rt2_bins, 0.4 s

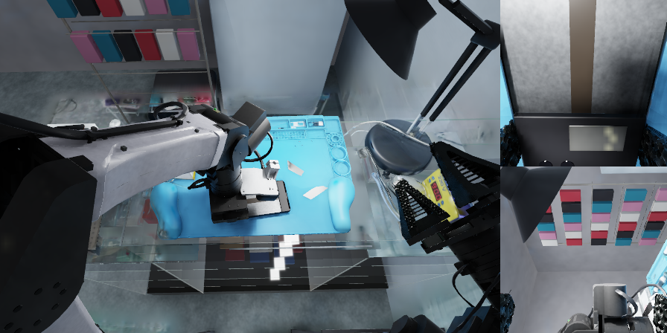R 219 -226 250, 93 37 0, -1 2 -100, 94. L 275 38 17, 0 1 -100, -99 -13 0, 74. Camera 53 -8 572, 49 0 -87, -2 -100 -1

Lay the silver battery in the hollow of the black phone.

0 128 128 128 128 128 128 0 128 128 128 128 128 128 14
